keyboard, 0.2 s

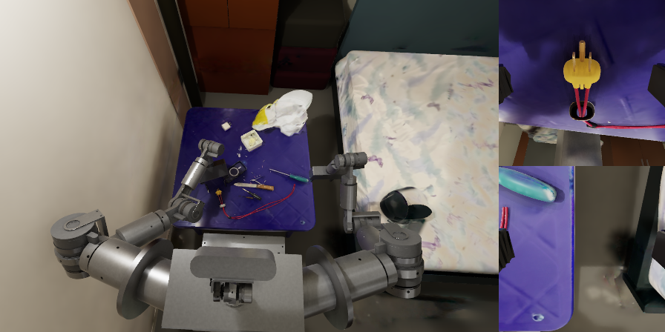R 398 1256 469, 3 100 9, 100 -3 1, 96. L -173 1351 457, 14 89 -43, 95 1 32, 95. Camera 1398, 1 92 40, 100 -1 0

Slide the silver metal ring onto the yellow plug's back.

R> a80 f19 w9 i3 q2
